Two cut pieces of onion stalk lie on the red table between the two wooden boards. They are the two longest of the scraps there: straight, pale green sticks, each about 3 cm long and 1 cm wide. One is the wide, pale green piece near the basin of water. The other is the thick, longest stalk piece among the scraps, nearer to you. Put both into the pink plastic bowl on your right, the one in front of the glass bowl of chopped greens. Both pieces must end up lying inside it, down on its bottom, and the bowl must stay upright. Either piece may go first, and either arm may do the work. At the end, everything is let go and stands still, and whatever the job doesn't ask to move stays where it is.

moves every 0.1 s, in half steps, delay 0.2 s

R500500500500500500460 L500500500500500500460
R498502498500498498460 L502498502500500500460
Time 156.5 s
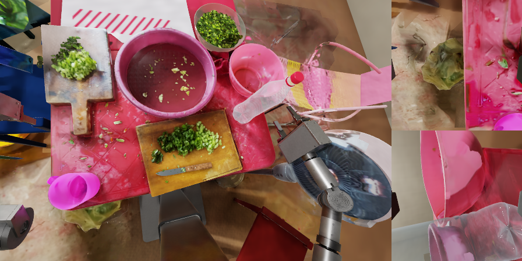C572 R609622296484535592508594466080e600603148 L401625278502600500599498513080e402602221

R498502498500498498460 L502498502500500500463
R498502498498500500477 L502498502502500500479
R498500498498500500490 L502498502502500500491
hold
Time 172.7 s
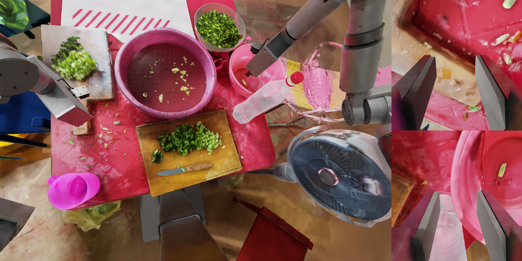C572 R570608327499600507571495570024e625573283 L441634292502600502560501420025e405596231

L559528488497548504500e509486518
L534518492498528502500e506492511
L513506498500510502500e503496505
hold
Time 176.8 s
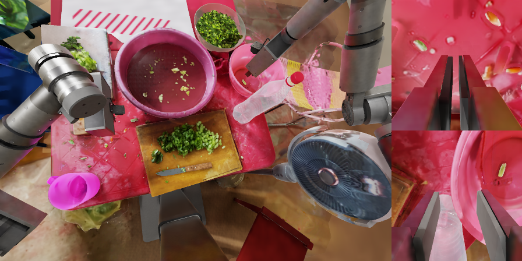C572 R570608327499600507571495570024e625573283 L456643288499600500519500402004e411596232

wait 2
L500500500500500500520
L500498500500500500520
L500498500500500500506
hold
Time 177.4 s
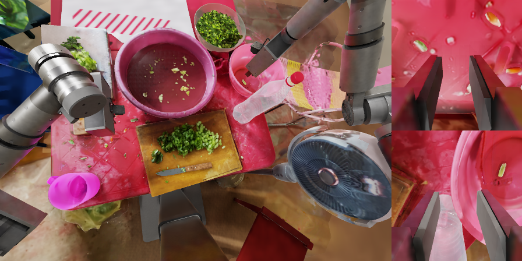C572 R570608327499600507571495570024e625573283 L456642288499600500519500402020e411597232

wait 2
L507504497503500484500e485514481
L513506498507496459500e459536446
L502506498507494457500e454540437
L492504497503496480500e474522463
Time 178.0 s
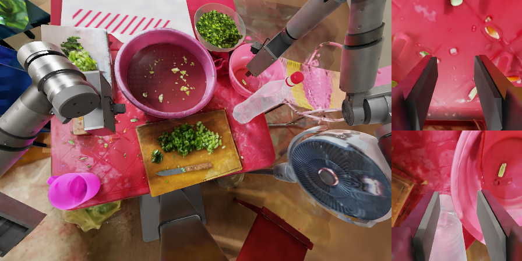C572 R570608327499600507571495570024e625573283 L459641289510599502519500402023e409598230

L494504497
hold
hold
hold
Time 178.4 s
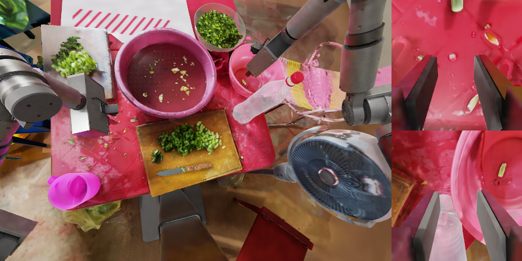C572 R570608327499600507571495570024e625573283 L458642289523597505522500402023e404603222

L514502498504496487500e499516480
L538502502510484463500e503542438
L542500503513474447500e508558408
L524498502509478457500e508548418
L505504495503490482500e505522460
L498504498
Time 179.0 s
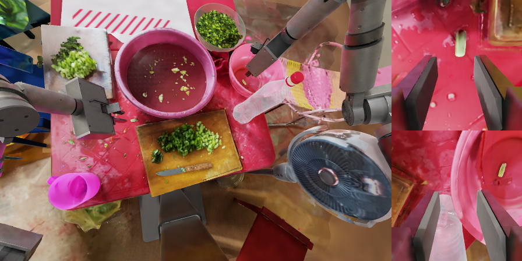C572 R570608327499600507571495570024e625573283 L466641291546587516533500406023e405609213

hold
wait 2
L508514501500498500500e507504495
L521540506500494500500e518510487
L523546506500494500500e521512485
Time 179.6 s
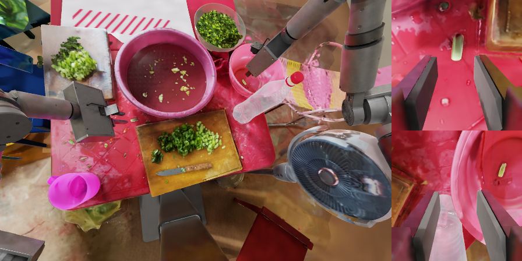C572 R570608327499600507571495570024e625573283 L466642291550585519536500407023e406612208

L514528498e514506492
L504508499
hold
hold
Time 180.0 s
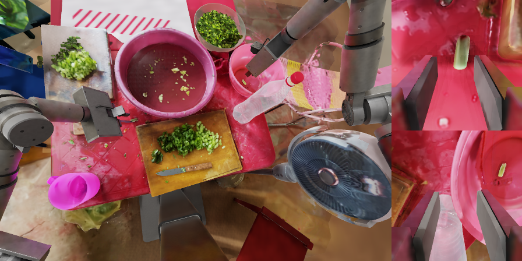C572 R570608327499600507571495570024e625573283 L468648292549585521539500408023e408613206

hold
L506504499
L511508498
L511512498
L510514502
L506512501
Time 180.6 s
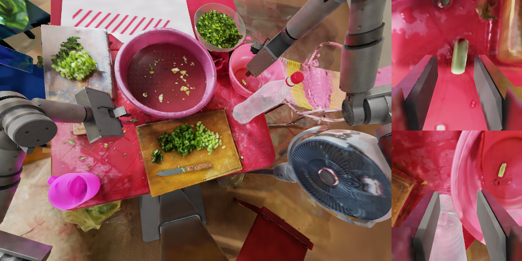C572 R570608327499600507571495570024e625573283 L470649292549585521539501408023e409613205

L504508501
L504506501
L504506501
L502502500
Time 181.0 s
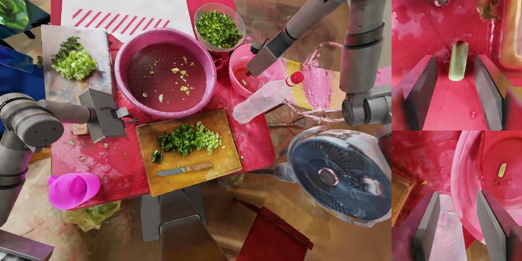C572 R570608327499600507571495570024e625573283 L471651292549585521539500408023e410614205

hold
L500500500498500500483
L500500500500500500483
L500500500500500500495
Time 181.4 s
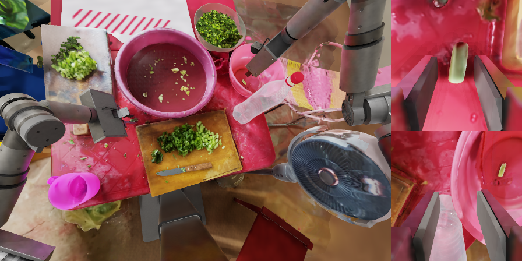C572 R570608327499600507571495570024e625573283 L471651292549585521539500408018e410614205

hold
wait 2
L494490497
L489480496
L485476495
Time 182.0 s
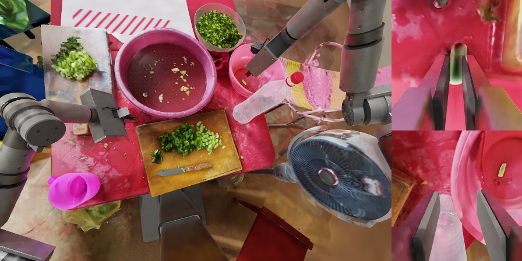C572 R570608327499600507571495570024e625573283 L471651292549585521539500408008e410614205

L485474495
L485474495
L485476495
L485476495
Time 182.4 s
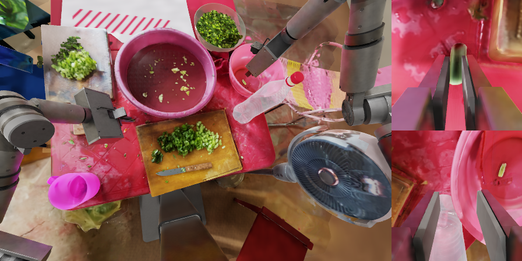C572 R570608327499600507571495570024e625573283 L469647290549585520538499408007e409613206

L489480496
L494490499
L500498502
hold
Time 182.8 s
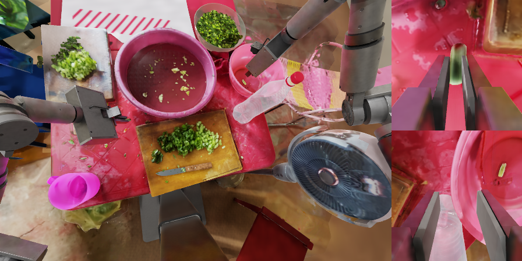C572 R570608327499600507571495570024e625573283 L467643289549585520538499408007e407613206

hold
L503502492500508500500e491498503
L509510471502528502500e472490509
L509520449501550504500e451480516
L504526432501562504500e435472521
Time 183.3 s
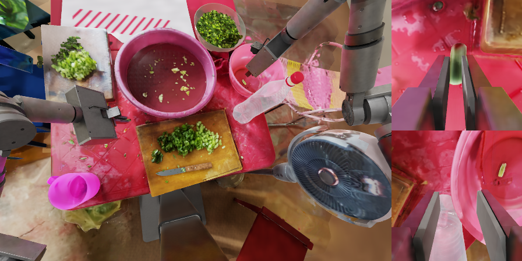C572 R570608327499600507571495570024e625573283 L467643288550585518533500406007e405612207

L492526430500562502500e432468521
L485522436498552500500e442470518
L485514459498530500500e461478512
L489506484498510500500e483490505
